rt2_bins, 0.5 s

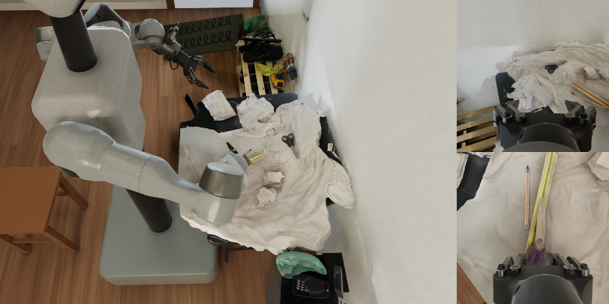R 333 0 31, -13 38 -92, 60 -71 -38, 40. L 290 338 241, 77 -20 -61, -27 -96 -2, 89. Camera 347 -623 1239, 1 52 -85, 100 -1 0

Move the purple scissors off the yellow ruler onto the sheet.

0 127 131 120 128 128 128 141 128 128 128 128 128 128 0
